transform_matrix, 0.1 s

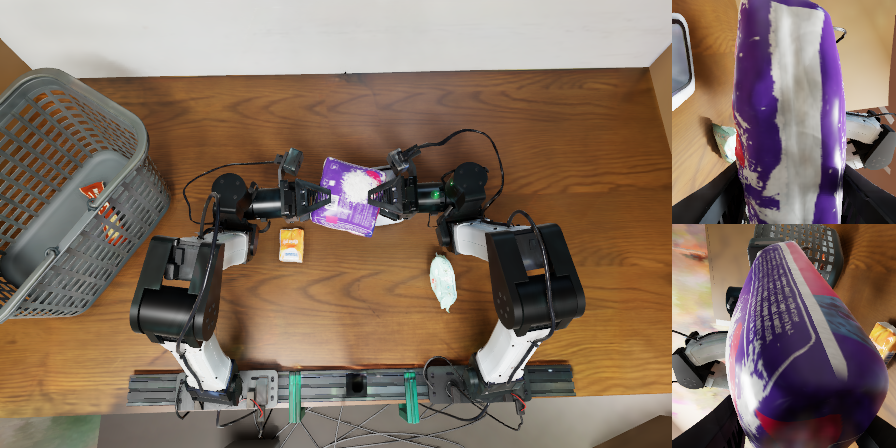R 334 -31 190, -2 100 -1, 19 0 -98, 49. L 335 35 196, 4 -100 0, -17 0 98, 49. Camera 39 30 944, 32 0 -95, -2 -100 0
right matrix: 0.982 0.187 -0.021 0.334 0.022 -0.002 1.000 -0.031 0.187 -0.982 -0.007 0.190; gripper: 0.049
left matrix: 0.984 -0.174 0.036 0.335 0.036 -0.003 -0.999 0.035 0.174 0.985 0.003 0.196; gripper: 0.049

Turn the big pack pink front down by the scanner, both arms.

right matrix: 1.000 -0.014 -0.005 0.341 0.005 -0.006 1.000 -0.030 -0.014 -1.000 -0.006 0.190; gripper: 0.043
left matrix: 0.999 0.029 0.016 0.333 0.016 -0.002 -1.000 0.035 -0.029 1.000 -0.003 0.189; gripper: 0.045
